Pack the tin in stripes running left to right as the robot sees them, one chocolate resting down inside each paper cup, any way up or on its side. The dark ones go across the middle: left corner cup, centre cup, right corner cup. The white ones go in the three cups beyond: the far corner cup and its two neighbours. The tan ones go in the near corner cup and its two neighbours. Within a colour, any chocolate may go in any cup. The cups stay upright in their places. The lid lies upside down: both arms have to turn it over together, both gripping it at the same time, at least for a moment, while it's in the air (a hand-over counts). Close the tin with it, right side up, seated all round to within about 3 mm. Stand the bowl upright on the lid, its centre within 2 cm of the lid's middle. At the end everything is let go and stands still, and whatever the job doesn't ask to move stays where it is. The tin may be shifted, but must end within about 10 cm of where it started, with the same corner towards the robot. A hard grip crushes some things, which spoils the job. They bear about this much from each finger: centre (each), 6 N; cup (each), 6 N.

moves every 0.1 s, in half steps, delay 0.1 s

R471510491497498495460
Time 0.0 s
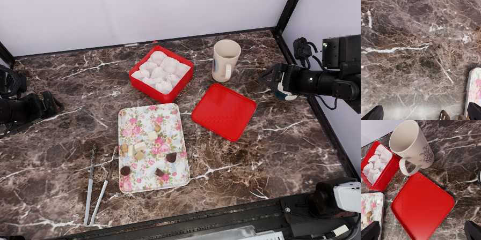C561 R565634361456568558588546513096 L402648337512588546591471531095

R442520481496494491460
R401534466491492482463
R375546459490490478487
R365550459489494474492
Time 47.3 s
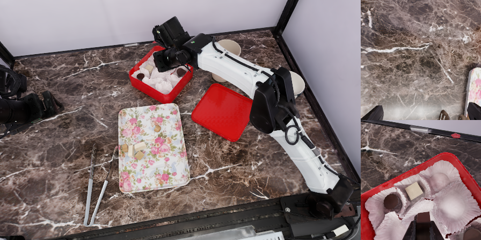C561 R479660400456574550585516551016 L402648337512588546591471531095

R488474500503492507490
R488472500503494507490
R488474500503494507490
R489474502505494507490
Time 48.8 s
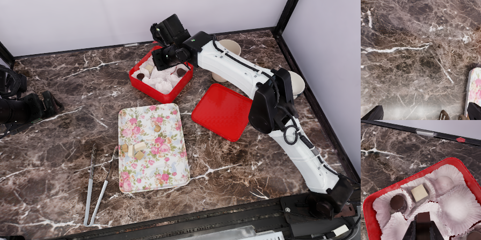C561 R477659400453573549582518554016 L402648337512588546591471531095

R507590497490500488490
R507570497492500490490
R505548497495500493490
R504526499
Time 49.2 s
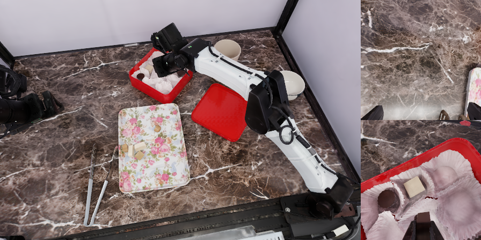C561 R478668399456577546583516553016 L402648337512588546591471531095

R504516501
R504516501
R504516501
R504514501
R504514501
R502514498
R502514498
R502514498
R500510498
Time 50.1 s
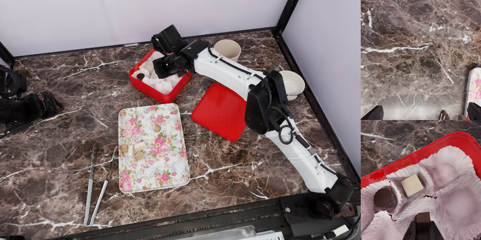C561 R478669399456577546583516553016 L402648337512588546591471531095

R500504500
hold
hold
R498496500
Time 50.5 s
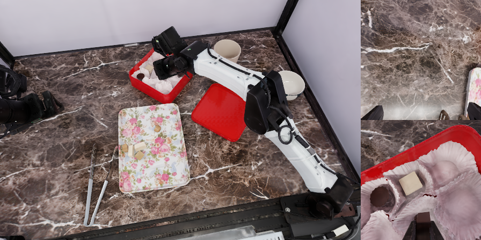C561 R478671399456578545583516553016 L402648337512588546591471531095

R498492500
R498492500
R498492500
R498492500
R498494500
R498494500
R498494500500500502514
R498494500500500502508
R498494500500500502507
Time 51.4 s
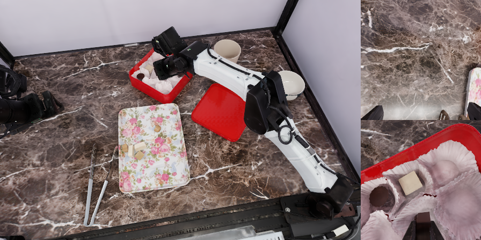C561 R478671399456578545583516553026 L402648337512588546591471531095

R500494500
R500494502
R500494502
R500494502
R500464502505500505500
R499436504509500508500
R499404504512500510500
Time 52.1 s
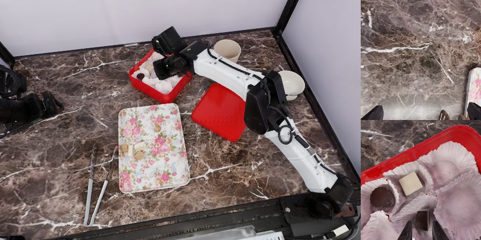C561 R478671399456578545583516553023 L402648337512588546591471531095

R499372506516500515500
R500356488516498513500
R504356468513494508500
R513382419505488495500
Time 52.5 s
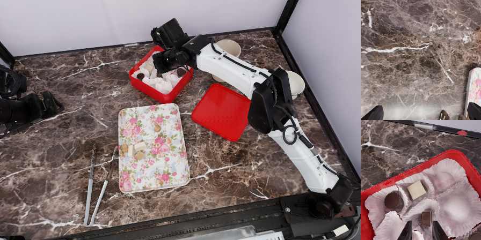C561 R478656399452573549582517554023 L402648337512588546591471531095

R518410377497482481500
R521452327488474467527
R516474300483468460527
R520514298482466456518
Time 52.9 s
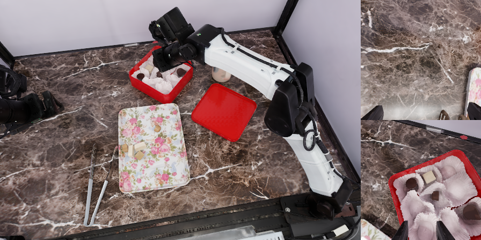C561 R479645381454578542578513561049 L402648337512588546591471531095

R526546310480468454500
R532574337482474454500
R532586357483476458500
R527584383488480465500
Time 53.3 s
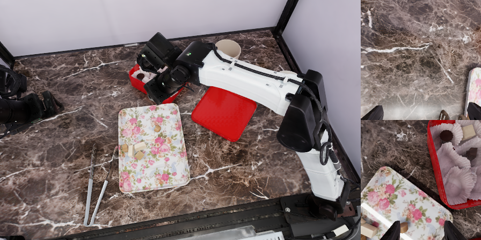C561 R479654354464589527569506572050 L402648337512588546591471531095

R522574400491482470500
R515556430496486479500
R507552448497490483500
R507556471498494487500
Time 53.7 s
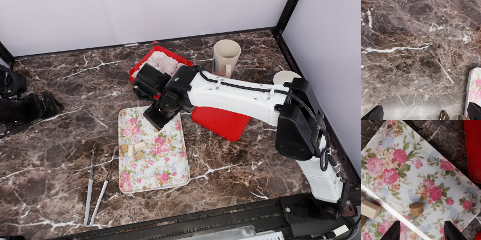C561 R480664342472594520564502577050 L402648337512588546591471531095

R505560485500496490500
R503568492500498490500
R501574494498498489500
R501574494498498489500
